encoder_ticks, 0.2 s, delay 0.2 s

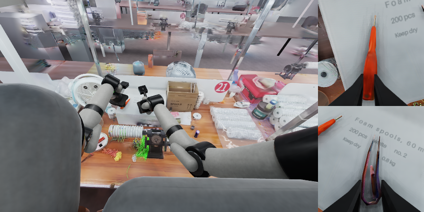R joints -5 -26 -23 -71 -16 49 2, 614 133 129, 61 29 -73, 44 -90 1, 26. L joints -25 19 -10 -78 -3 68 -34, 620 261 130, 35 -13 -93, -33 -94 1, 13. Torso joints 701. Base. Camera 69 61 689, 70 -2 -71, 1 -100 4
1995,1754,1787,1236,1871,2608,2069,26,1769,2268,1937,1157,2014,2817,1661,13,701,0,0,2048

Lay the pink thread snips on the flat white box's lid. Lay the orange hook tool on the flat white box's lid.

1993,1751,1791,1248,1868,2596,2068,43,1769,2265,1937,1168,2012,2809,1662,31,701,0,0,2048
